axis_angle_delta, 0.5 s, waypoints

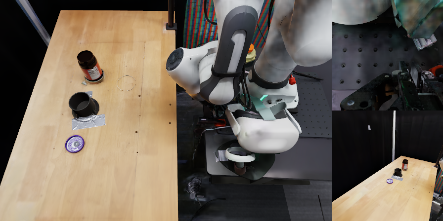R 127 83 14, -58 0 -81, 1 100 -1, 15. Camera 320 480 745, 3 -46 -89, -100 -7 0

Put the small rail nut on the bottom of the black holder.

position: 0.3 0.2 -0.9; rotation: 0.82 -0.57 -0.02 0.5; gripper: 2.2
